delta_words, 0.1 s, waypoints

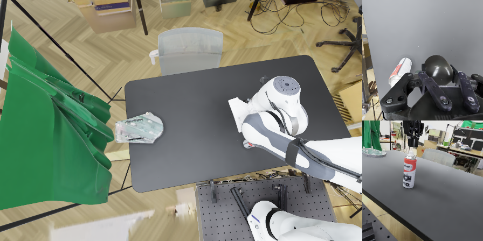R 298 739 232, 2 100 1, -20 -1 98, 51. Camera 928, 0 95 30, 100 0 0

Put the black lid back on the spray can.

R right 40 up 13 near 52 tipnear 1 ccw 1 tipleft 1 close 41
